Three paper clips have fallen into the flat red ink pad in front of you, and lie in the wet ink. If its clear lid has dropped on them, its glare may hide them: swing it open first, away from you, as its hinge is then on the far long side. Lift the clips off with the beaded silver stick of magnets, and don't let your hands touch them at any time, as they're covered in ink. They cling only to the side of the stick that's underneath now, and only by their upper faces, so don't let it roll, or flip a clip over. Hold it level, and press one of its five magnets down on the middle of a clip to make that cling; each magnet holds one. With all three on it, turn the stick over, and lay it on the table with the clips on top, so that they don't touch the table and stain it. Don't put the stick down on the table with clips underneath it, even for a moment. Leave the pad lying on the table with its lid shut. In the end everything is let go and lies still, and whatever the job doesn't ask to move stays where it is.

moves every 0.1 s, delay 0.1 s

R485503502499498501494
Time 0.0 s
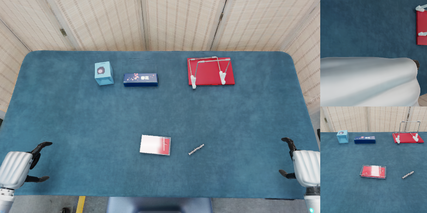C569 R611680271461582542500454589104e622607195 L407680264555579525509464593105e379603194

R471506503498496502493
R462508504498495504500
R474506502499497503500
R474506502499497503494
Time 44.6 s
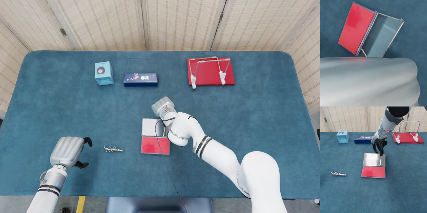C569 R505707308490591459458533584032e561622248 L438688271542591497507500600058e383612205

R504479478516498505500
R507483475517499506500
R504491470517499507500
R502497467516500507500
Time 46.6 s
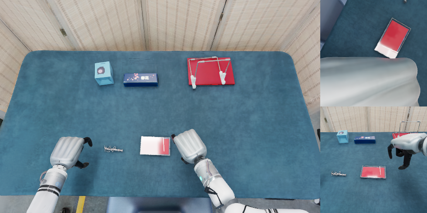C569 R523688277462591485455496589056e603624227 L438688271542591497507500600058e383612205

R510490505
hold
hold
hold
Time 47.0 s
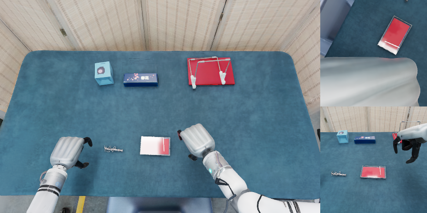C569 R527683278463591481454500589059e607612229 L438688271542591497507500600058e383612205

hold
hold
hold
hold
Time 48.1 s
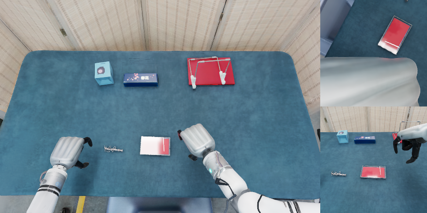C569 R527683278463591481454500589059e607612229 L438688271542591497507500600058e383612205

done
